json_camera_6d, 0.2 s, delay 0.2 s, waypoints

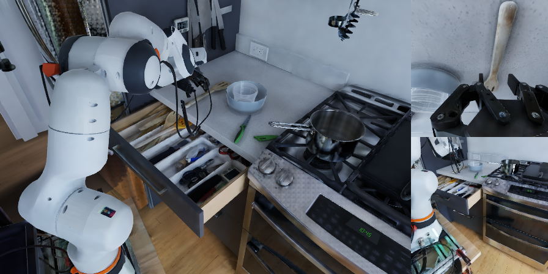R -16 -224 1231, 35 38 85, -72 -48 51, 49. Camera 720, -1 -75 -66
{"arm": {"position": [-0.016, -0.224, 1.231], "rotation": [-0.600, 0.792, -0.108, -0.719, -0.476, 0.507], "gripper": 0.049}}

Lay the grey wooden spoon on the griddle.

{"arm": {"position": [-0.026, -0.220, 1.239], "rotation": [-0.590, 0.799, -0.119, -0.721, -0.454, 0.523], "gripper": 0.049}}
